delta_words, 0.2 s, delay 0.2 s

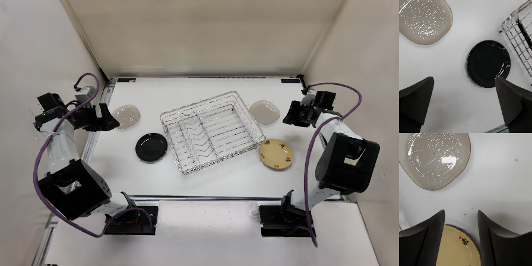R 406 757 515, -12 73 67, 98 21 -4, 43. L -376 650 439, 35 63 69, 94 -26 -23, 85. Camera 855, -1 86 51, 100 1 0

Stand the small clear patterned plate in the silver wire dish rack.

R right 10 down 8 away 38 tipnear 4 cw 3 tipleft 17 close 1
